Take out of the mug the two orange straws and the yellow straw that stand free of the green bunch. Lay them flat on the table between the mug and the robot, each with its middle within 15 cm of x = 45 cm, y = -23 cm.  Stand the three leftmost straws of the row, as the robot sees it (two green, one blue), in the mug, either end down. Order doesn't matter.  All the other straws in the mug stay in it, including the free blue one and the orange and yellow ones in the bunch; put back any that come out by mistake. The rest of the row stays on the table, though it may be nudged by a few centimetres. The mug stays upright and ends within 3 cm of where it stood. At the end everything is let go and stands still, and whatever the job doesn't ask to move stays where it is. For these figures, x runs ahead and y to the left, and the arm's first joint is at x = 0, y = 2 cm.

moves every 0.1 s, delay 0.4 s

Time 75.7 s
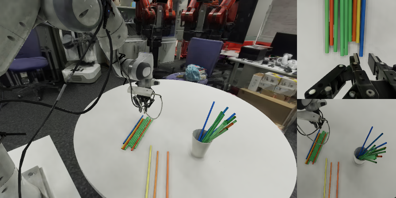C529 R496627435497599490406500534024e448494358

R503511506
R503509506
R504507506
R503507506
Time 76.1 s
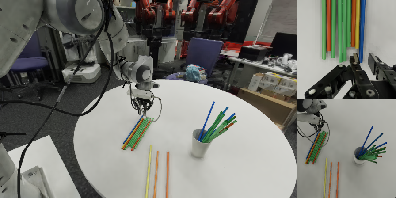C529 R495631433495599488406500534024e448496359

R503506506
R503505505
R503504505
R503503505
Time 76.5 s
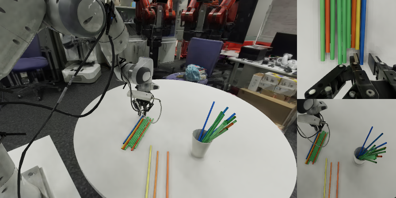C529 R495633434495599488406499534024e449497359

R503503505
R503503505
R503503504501500498476
R502503502501500499476
R501501500500500499479
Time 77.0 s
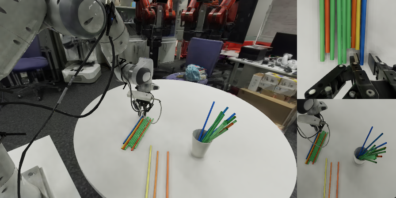C529 R495634434495599488406499534024e449498360

R501500500500500499489
R501500499499500499493
R501500499499500499493
R501500499499500499493
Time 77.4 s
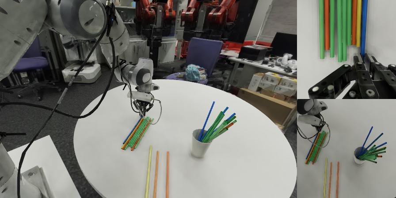C529 R495634435496599490406499534009e449498360

hold
hold
hold
hold
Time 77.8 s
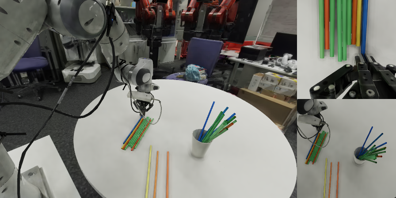C529 R495634435496599490406500534006e449498360

R501491499
R500482499
R505464494501503498493
R508447488502506495493
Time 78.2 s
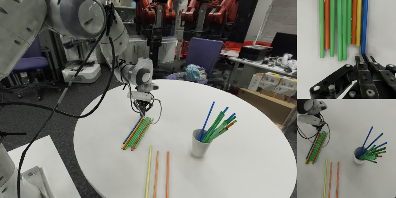C529 R495634435497599490406500534006e449498360

R516437475504511489493
R521435463506515484493
R524436452508519479493
R524439446509522477493
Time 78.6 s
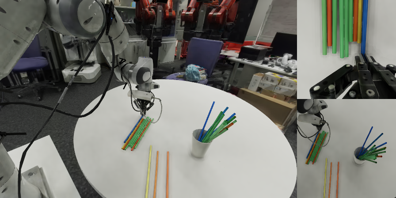C529 R497631436498600491406502535006e448496359

R523440443510523476493
R522441443511524476493
R521441445512524476493
R521442447513524477493
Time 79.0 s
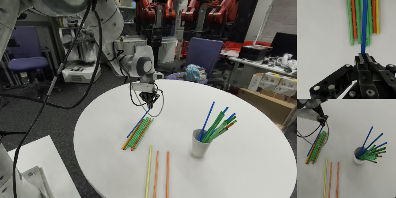C529 R507617431513599496413513547006e444486354

R521443448513523477493
R522444450513523478493
R524445451514523478493
R526445452514524477493
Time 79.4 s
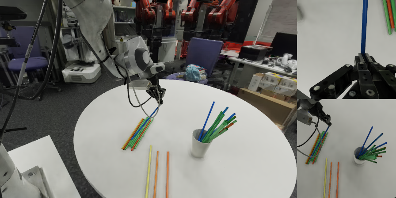C529 R522598415544590498437532571006e433473345

R529444451513525476493
R530443451511525476493
R531441452511525475493
R532441452511525475493
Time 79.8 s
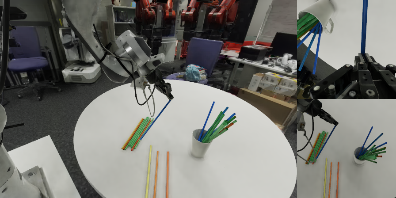C529 R533582401566575497464535587006e426467338

R533440452511525474493
R534439452511524474493
R534440455510523474493
R533442457510523475493
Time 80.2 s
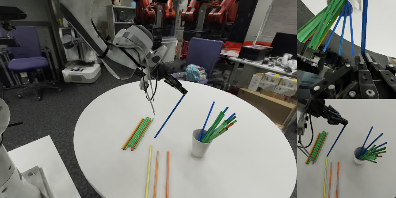C529 R545567388581557486496529596006e424464332

R529453463508519478493
R527464468506516482493
R523482474503511488493
R520496479501507492493
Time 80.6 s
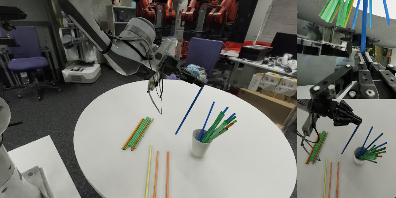C529 R555553375588540472523517596006e424463329

R514501486499504495493
R509500492498503497493
R506498496498502498493
R505495498
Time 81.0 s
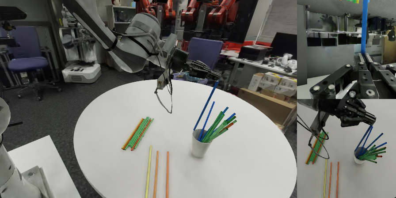C529 R563542365588526460541501591006e425463330

R504494497
R504494497
R503495497
R501497498
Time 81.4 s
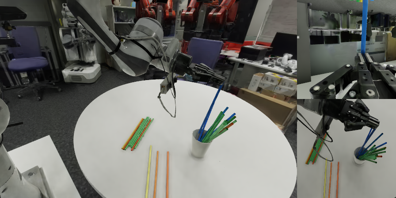C529 R565544362588524458543500590006e426465333

hold
hold
hold
hold
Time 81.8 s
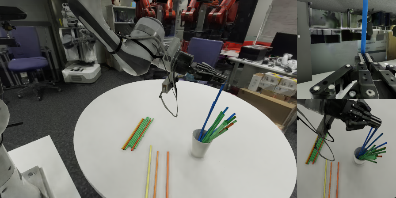C529 R566543362588522457544500590006e426465333

hold
hold
hold
hold
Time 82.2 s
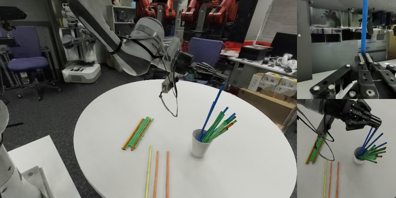C529 R566542362588522457544500590006e426465333

hold
R500510500
R500519499
R501533499
R502544498
R502552499
R503554500
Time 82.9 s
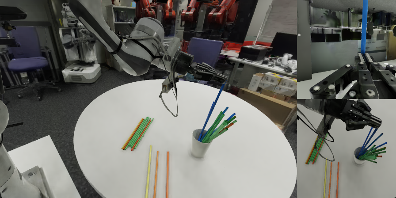C529 R566542362588522457544501590006e426465333

R503549501503499500493
R503542502503498500493
R504533503503498500493
R505527503504498500493
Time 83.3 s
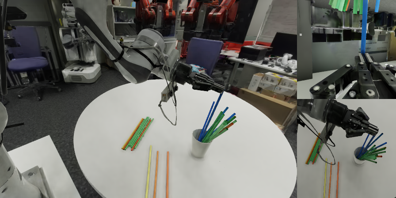C529 R566553361587521455545503589006e428468340

R505518504504498500493
R505511504504498500493
R504506504503498500517
R504504503503498500517
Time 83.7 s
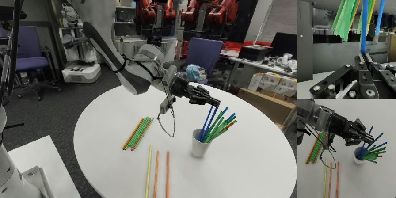C529 R565565360587521455545504589006e431473346

R503503502503498500517
R501502501502499500508
R500502500
hold
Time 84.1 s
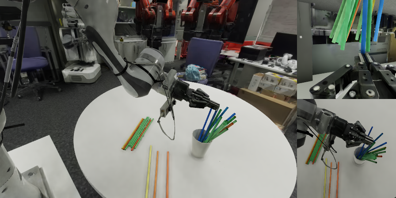C529 R566568360587521455545503589007e432475348

hold
hold
hold
hold
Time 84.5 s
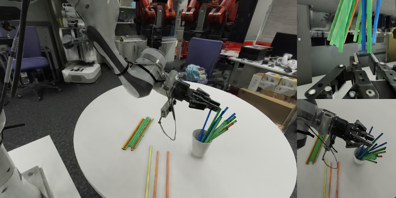C529 R567569361587523457544501590024e432475348

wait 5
R492495504
R484490507
R467478515500500500517
R452466519500501500517
R440457519500502500540
R434453516500503502538
R442460508500503504540
R453469501500503505534
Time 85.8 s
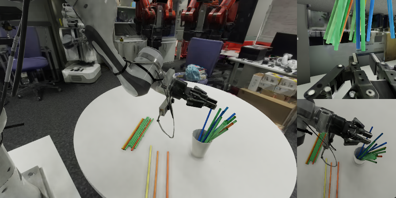C529 R564567365589521459542500591031e430474348

R468481493499503505525
R479490488499503504516
R485495487498503503507
R487497489498503503500
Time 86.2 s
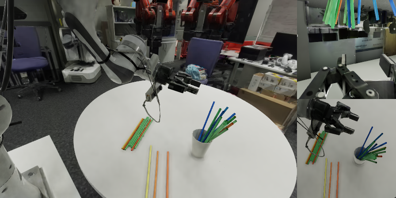C529 R550555375589519460541498591067e423467340

R488497490498503502500
R489496491498503502500
R490496493499502502500
R493497495
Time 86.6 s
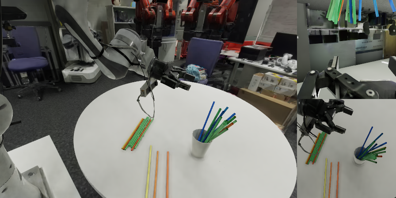C529 R547552374589521460542498591088e421464335

R496498497
R499499498
hold
hold
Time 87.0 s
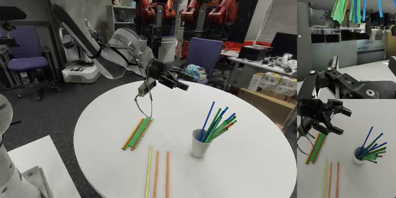C529 R545552373588521458543500590088e421464334

R501501501
R502501501
R502501501
R502501501
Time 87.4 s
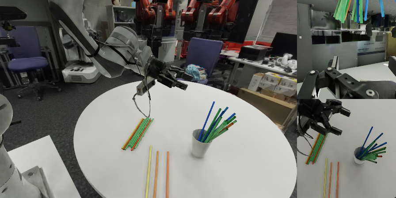C529 R543551372588523458544500590088e421463331

R502501501
R502501501
R502501501
R502501501
R502501501
R502501501
R502500501
R502500501
R502499501
R501499501
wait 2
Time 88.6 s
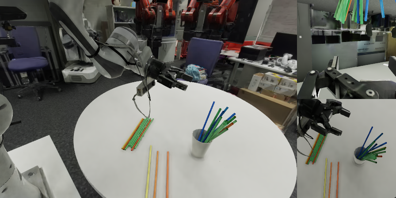C529 R543552372588523457544501590088e421463332

hold
hold
hold
hold
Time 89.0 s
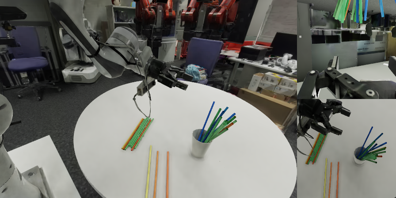C529 R544551372588522457543501590088e421463332

done
